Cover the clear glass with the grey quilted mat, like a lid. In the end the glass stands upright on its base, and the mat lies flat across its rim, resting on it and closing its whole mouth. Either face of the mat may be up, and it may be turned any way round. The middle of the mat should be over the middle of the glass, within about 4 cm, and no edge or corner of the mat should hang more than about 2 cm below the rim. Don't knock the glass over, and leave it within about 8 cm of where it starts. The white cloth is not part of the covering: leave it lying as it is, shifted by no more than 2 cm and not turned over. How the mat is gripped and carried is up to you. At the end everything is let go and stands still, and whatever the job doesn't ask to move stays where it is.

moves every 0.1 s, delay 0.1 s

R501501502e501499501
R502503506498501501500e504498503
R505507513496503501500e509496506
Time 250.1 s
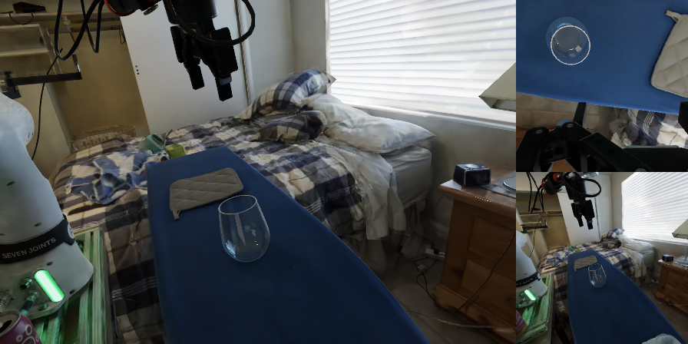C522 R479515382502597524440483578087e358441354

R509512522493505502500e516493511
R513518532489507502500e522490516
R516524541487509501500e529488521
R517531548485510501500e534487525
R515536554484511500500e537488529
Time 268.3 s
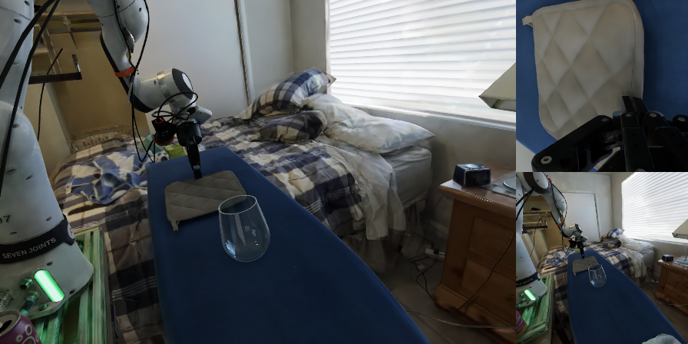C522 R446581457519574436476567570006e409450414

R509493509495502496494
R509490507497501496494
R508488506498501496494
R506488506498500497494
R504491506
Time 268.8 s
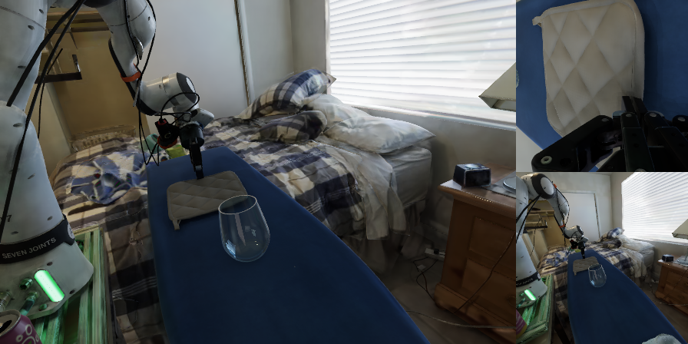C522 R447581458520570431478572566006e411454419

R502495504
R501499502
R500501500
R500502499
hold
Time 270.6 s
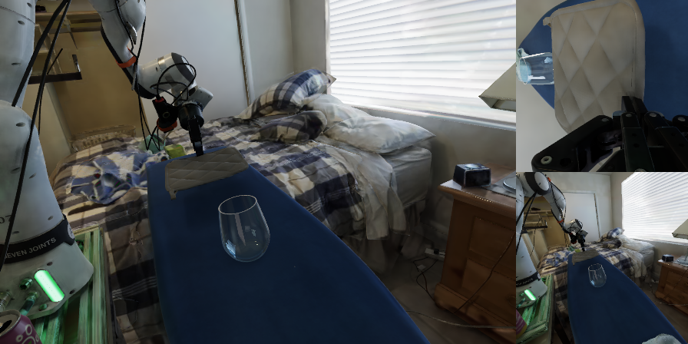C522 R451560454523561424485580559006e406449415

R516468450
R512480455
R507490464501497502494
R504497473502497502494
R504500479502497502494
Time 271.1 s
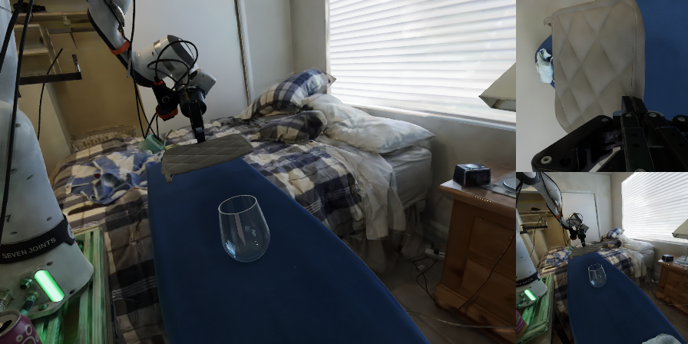C522 R457549442522558422486581557006e401443405

R504501482502497502494
R505501484503497502494
R505501485503497502494
R505501485503497501494
R504501487503497501494
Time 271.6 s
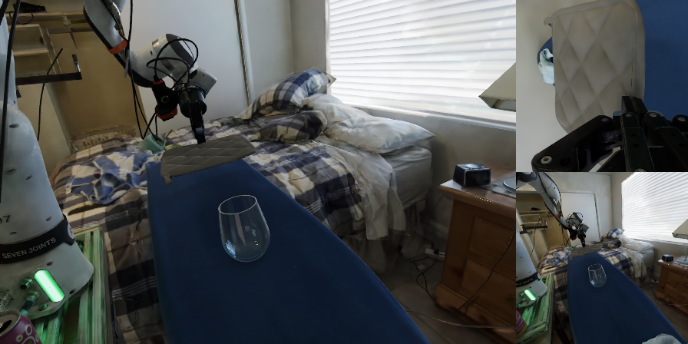C522 R458548437522558422485581556006e400442402

R503502489503497502494
R502502492503497502494
R502502493503497502494
R501503494503497502494
R501503494503497502494
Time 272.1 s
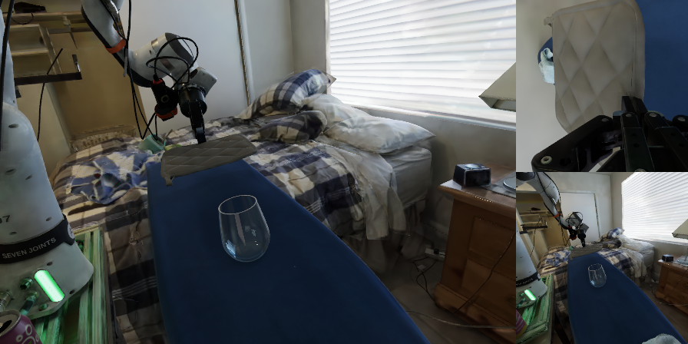C522 R458548436522558422485581556006e399441401

R501502494502498501494
R500500496
R500500498
hold
hold
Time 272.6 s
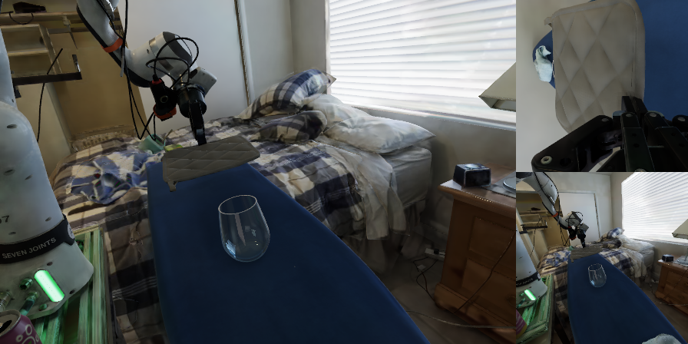C522 R459548434523560424483580558006e398440399

hold
hold
hold
hold
hold
hold
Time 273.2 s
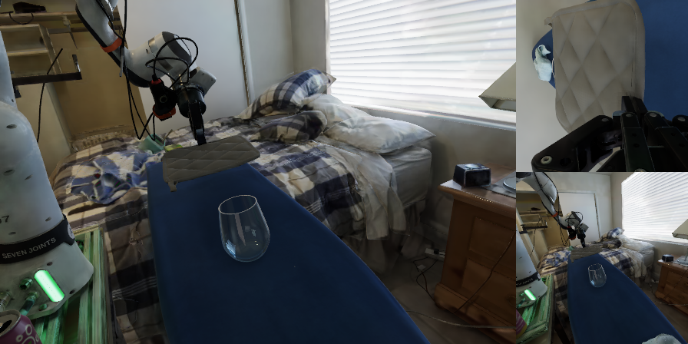C522 R459548434524560424483580558006e397440398

R506500487
R511500473
R514501464
R516500456
R516499453
R514497454
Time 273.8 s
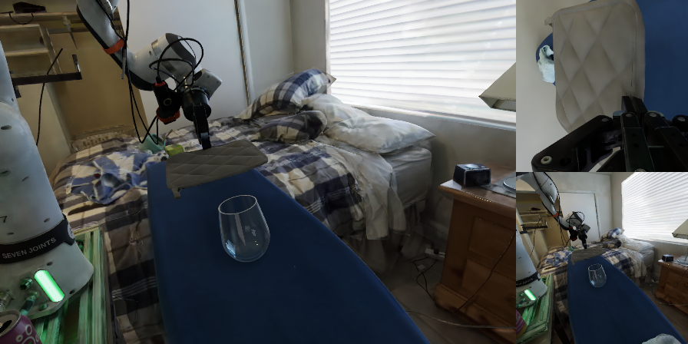C522 R464549425523559423483581557006e397439396

R514498454
R514499453
R513500455
R513502455
R511504459
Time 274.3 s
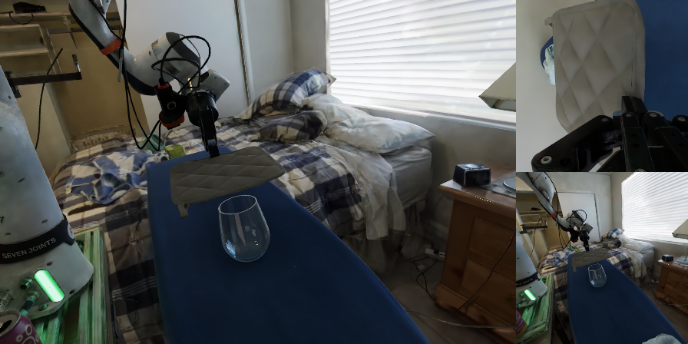C522 R471550408523559423484581557006e394437389

R510505464
R508505469
R504502480
R503503485
R502504488
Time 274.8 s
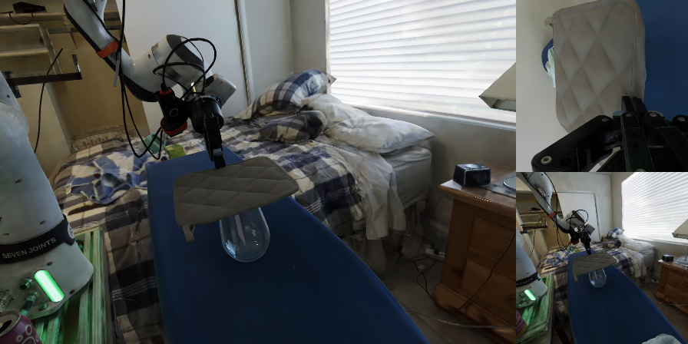C522 R475552397523559423483581557006e392436385

R503506488
R503506488
R503505488
R502506491
R502508493
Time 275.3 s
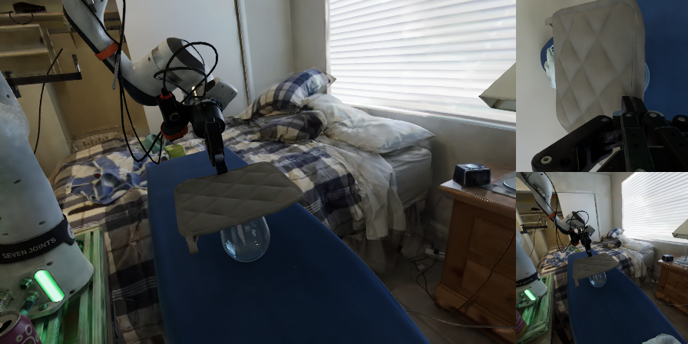C522 R476554393523559423483581557006e392436385

R501509495
R501507496
R501506497
R501504498
R501504498
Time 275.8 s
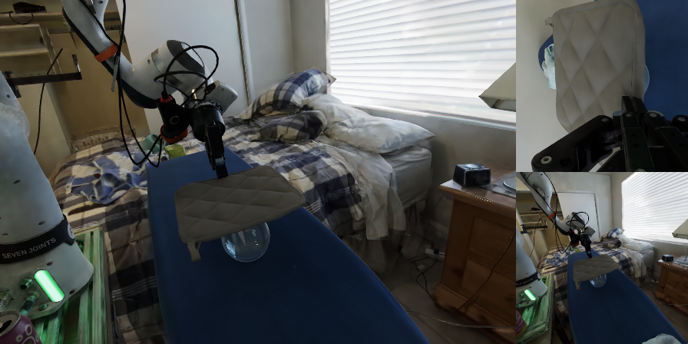C522 R476556392524560423482580557006e393436384

R501503498
R501503498
R501503498
R501502500
R500502501
R500501502
hold
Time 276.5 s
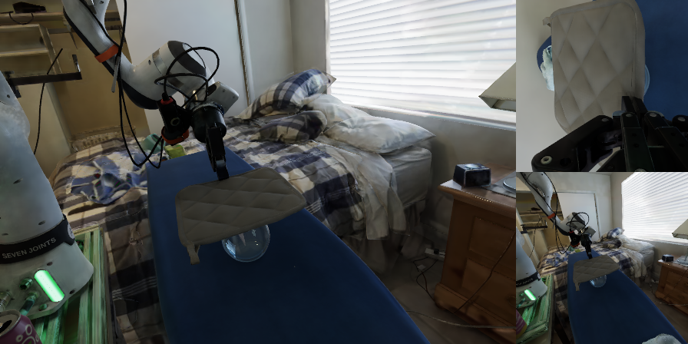C522 R476556391523560424483580558006e393436384

hold
hold
hold
hold
hold
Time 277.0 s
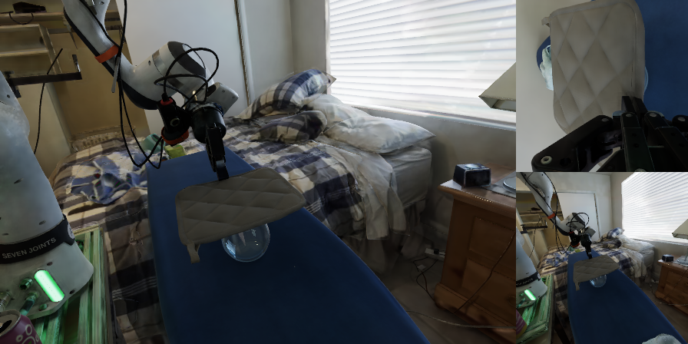C522 R476557392523560424483580558006e393436384

R500499500500500501540
R500499500500500501540
R500498501500500501540
R500498501500500501540
R498493507500500501540
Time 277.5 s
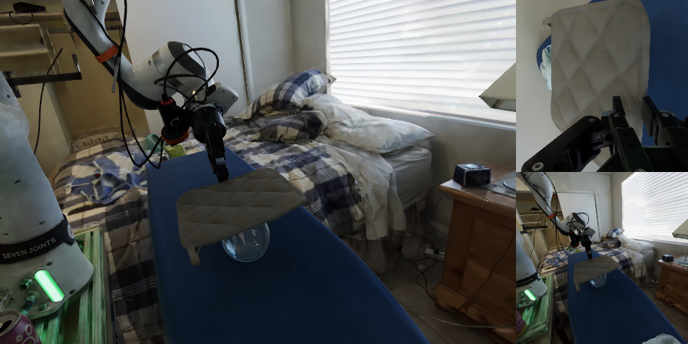C522 R476557392523560424483580558028e393436384

R496489512500500501540
R493477521500501501540
R488467528499501501538
R485454534499501502530
R483445536499501502521
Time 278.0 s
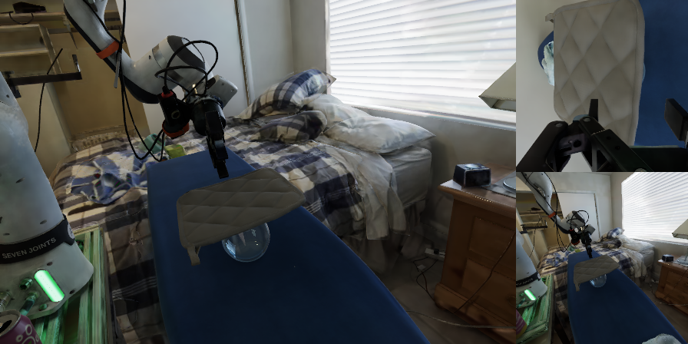C522 R476552398524560424484580558070e392436385

R486457525500501502513
R489472513
R491487502
R492495497499502503500
R492497497499502503500
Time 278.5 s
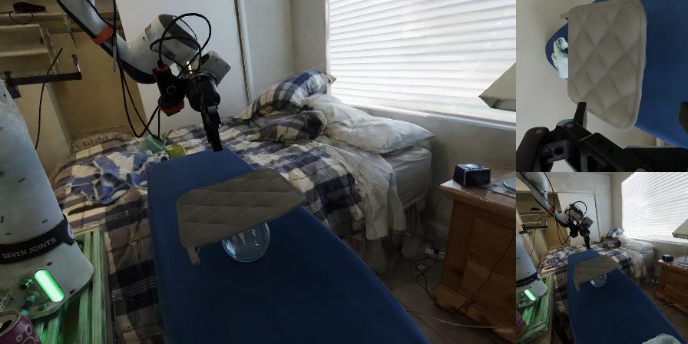C522 R474540406525560424484580558087e388435383

R494497499
R496497500
R499497500
R500498499
R501499499
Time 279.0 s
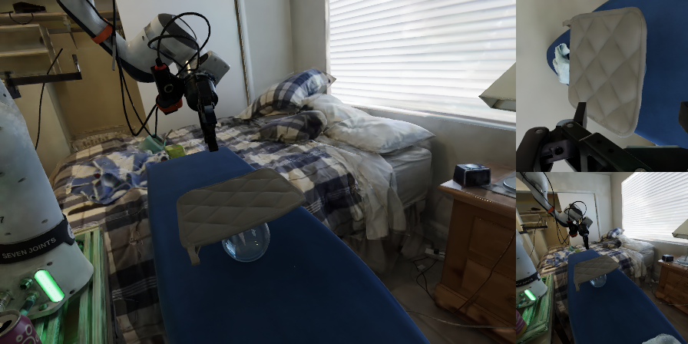C522 R472540406522560423483580558087e388435384

hold
hold
hold
hold
hold
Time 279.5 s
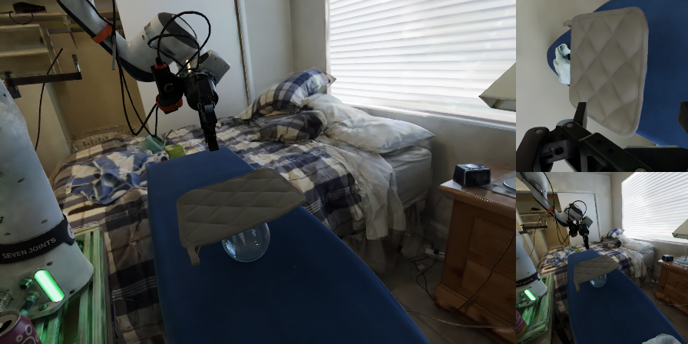C522 R472539405522560423483580558087e387435383

hold
hold
hold
hold
hold
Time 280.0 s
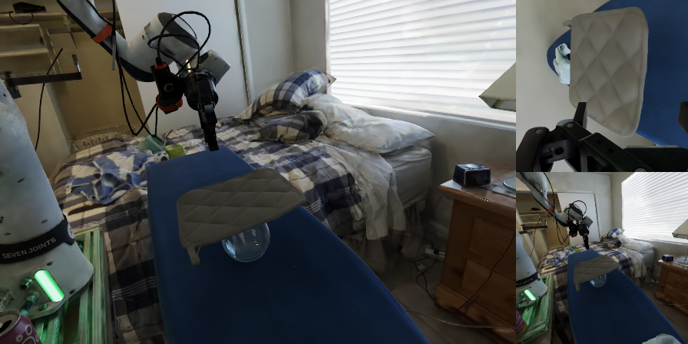C522 R472539405522560423483580558087e387435383

hold
hold
hold
hold
hold
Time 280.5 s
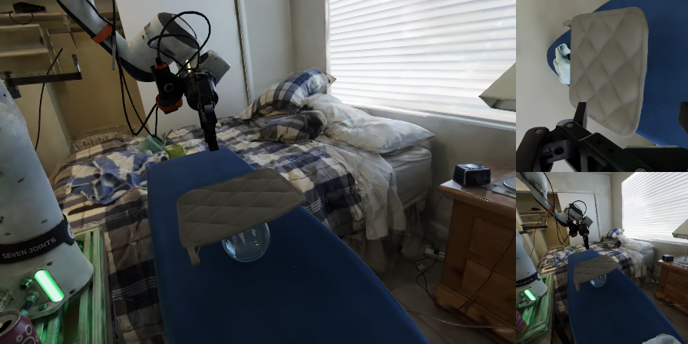C522 R472539405522560423483580558087e387435383

done
